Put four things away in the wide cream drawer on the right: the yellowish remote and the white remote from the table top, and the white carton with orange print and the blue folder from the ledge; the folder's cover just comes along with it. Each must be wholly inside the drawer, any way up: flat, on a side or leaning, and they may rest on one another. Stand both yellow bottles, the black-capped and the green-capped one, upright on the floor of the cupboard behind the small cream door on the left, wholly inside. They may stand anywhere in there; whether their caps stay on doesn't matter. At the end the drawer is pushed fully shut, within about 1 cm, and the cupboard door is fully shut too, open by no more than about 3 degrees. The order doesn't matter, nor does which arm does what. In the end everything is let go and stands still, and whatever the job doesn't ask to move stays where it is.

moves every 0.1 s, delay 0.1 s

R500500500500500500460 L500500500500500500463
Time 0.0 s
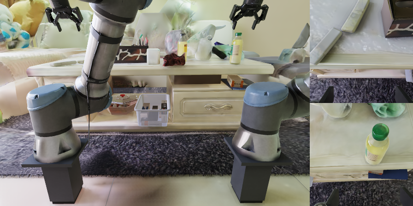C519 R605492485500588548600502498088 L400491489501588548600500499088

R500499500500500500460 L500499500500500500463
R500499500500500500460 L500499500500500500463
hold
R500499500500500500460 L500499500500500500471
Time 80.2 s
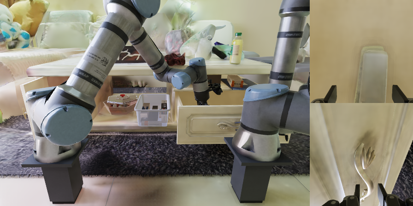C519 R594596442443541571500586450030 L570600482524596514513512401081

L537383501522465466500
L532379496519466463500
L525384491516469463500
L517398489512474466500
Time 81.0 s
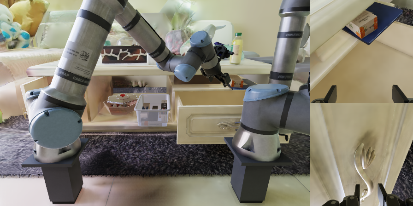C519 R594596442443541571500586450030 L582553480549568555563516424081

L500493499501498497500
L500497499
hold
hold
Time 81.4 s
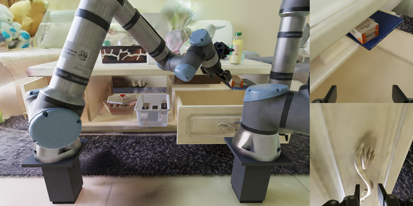C519 R594596442443541571500586450030 L583551480550565557566515426081

L506491505499499499500
L520468518499497497500
L537435535498494493500
L550399549498492489500
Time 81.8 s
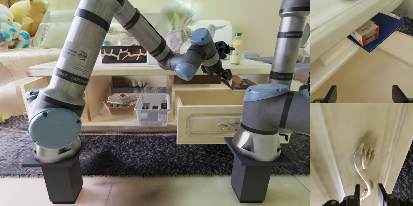C519 R594596442443541571500586450030 L584548481550565557567514427081

L542412543498493490500
L541397544498492489500
L535397540497492490500
L528409534498493491500
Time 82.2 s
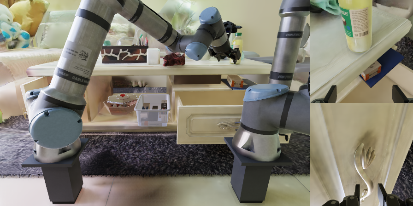C519 R594596442443541571500586450030 L595525491552561560572506431081

L519433524498495494500
L510459515499497496500
L505479509
L502491505
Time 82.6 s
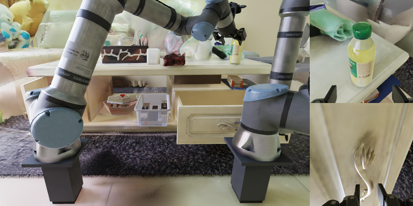C519 R594596442443541571500586450030 L601507498553559561576501434081

L501497503
L501500502
L501502502
L501503501
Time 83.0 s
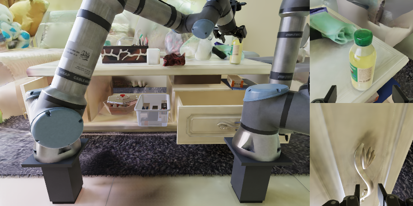C519 R594596442443541571500586450030 L601505498553558562576500435081

L500502501
hold
hold
hold
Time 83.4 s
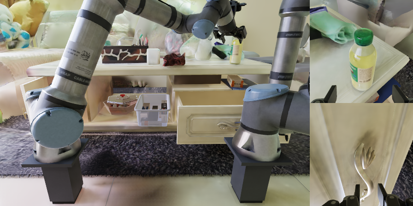C519 R594596442443541571500586450030 L601505499553559561576500435081

hold
L509504509
L528513531
L545524552
L548527557
L538523546
L525516530
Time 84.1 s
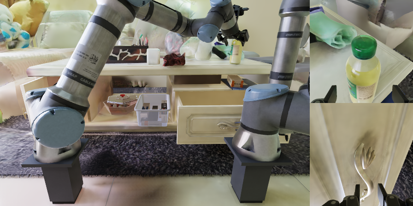C519 R594596442443541571500586450030 L609510508553559561576500435081

L514509517
L507504508
L503501503
hold
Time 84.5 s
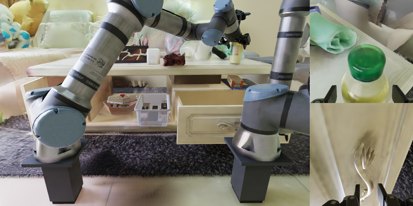C519 R594596442443541571500586450030 L615513515553559561576500435081

L498498498
L497498497
L497498497
L497498497
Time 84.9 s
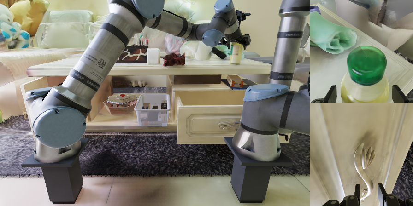C519 R594596442443541571500586450030 L615513515553559561576500435081

L498496498
L499497499
hold
hold
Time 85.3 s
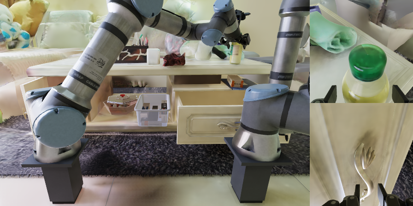C519 R594596442443541571500586450030 L614513514553559561576500435081

hold
hold
hold
L501501500500500500460
L501500500500500500460
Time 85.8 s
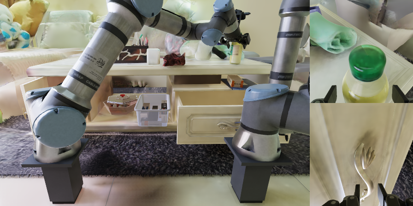C519 R594596442443541571500586450030 L614512514553559561576500435081

L501501500500500500460
hold
L500502500499500500460
L500502500500500500460
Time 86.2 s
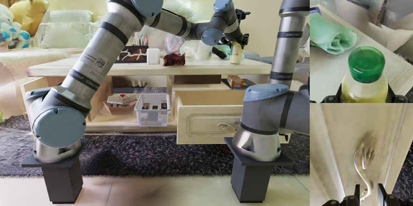C519 R594596442443541571500586450030 L614512514553558562576500435057

L500502500499500500460
L500502500500500501460
L500502500500500501460
hold
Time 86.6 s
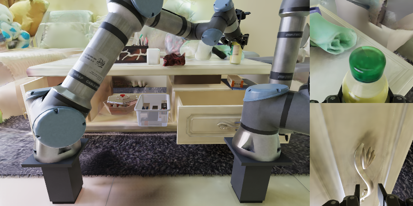C519 R594596442443541571500586450030 L614512514553558562576500435055

hold
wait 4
L500472500501500499490
L498416498503500497490
L496386496504500496490
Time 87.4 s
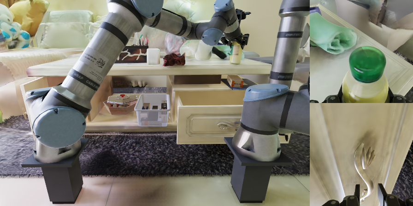C519 R594596442443541571500586450030 L614511514552559561576500435055

L495392495505500496490
L494419495504500497490
L495451496503500498490
L497472498
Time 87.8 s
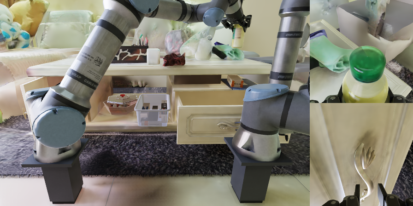C519 R594596442443541571500586450030 L614489514554556563576500435055

L498483498
L498488499
L498491499
L499494499
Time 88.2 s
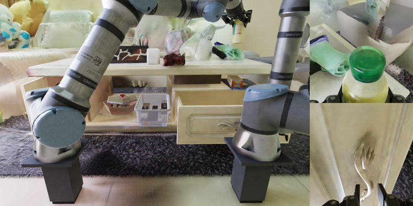C519 R594596442443541571500586450030 L614485513554555564576500435055

L499498500
hold
hold
L501503500
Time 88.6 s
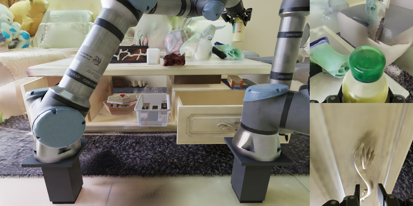C519 R594596442443541571500586450030 L613483513555554564576500435055

L501503500
L500503500
L500503500
L500503500
L501502500
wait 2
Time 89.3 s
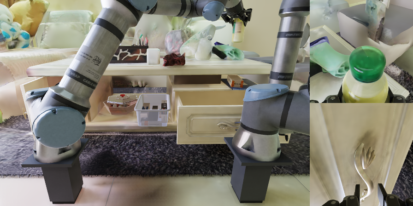C519 R594596442443541571500586450030 L613484513555554564576500435055

L498500500
L492499500500499500490
L482496500500498501490
L468494500500496501490
L453489499501495501490
L438489497501493502490
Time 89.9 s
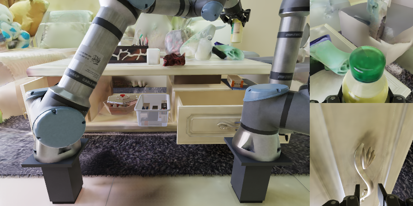C519 R594596442443541571500586450030 L610484513553555564577501436055

L425489494501492502490
L411491490502491503490
L399494485502490503490
L388499480502489503490
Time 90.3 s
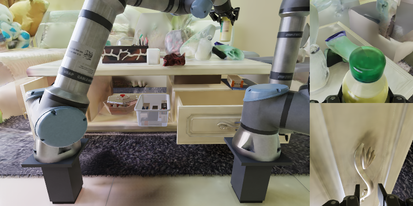C519 R594596442443541571500586450030 L593482512548556568581503441055

L378505473502488504490
L370513467502487504490
L398512472502490503490
L394518467502490503490
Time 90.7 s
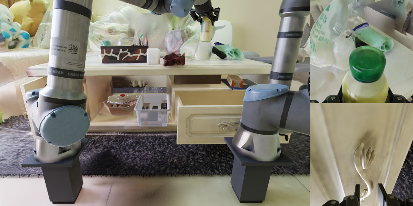C519 R594596442443541571500586450030 L566483506540556573586506449055

L389526462502490503490
L377535454502488504490
L401530462501491503490
L396537457501490503490
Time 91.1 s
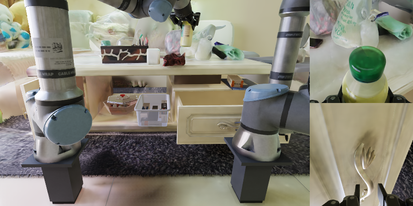C519 R594596442443541571500586450030 L539489498532556577589509456055

L393545452501489503490
L385555445502488504490
L409545455502491503490
L407552452502491504490
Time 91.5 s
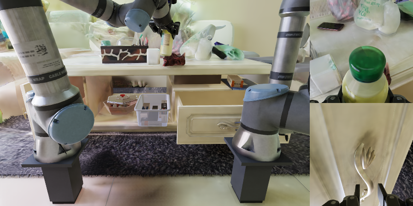C519 R594596442443541571500586450030 L514499487523556580593512464055

L408557450502491504490
L404565446501490504490
L425552457501492503490
L427555456501492503490
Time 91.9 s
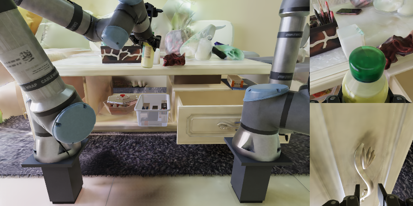C519 R594596442443541571500586450030 L495510476516556582594515471055

L431556457501492503490
L432559456501492503490
L436558458501492503490
L444553462501493502490
